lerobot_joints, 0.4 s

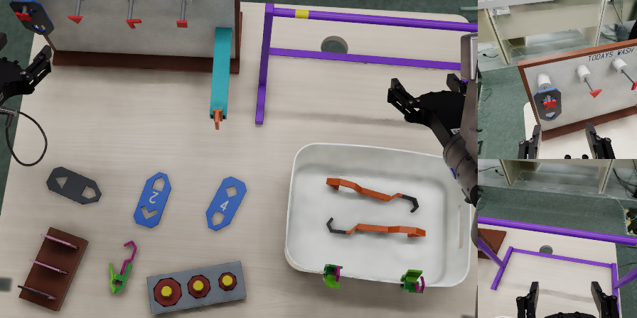R joints -8 12 1 -125 7 62 8, 462 -218 243, 79 16 -60, 17 -98 -3, 70. L joints 12 10 -22 -116 3 37 -36, 477 331 243, 89 -20 -41, -22 -97 -2, 59. Camera 124 9 975, 28 2 -96, 7 -100 0
{"right_j1.pos": -7.9, "right_j2.pos": 12.5, "right_j3.pos": 0.7, "right_j4.pos": -125.2, "right_j5.pos": 7.2, "right_j6.pos": 61.7, "right_j7.pos": 7.6, "right_grip.pos": 100, "left_j1.pos": 12.1, "left_j2.pos": 9.8, "left_j3.pos": -21.7, "left_j4.pos": -115.7, "left_j5.pos": 3.0, "left_j6.pos": 37.3, "left_j7.pos": -36.2, "left_grip.pos": 83}

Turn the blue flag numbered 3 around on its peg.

{"right_j1.pos": -7.9, "right_j2.pos": 12.5, "right_j3.pos": 0.7, "right_j4.pos": -125.2, "right_j5.pos": 7.2, "right_j6.pos": 61.7, "right_j7.pos": 7.6, "right_grip.pos": 100, "left_j1.pos": 15.3, "left_j2.pos": 3.8, "left_j3.pos": -19.9, "left_j4.pos": -106.2, "left_j5.pos": -1.0, "left_j6.pos": 14.3, "left_j7.pos": -25.7, "left_grip.pos": 83}
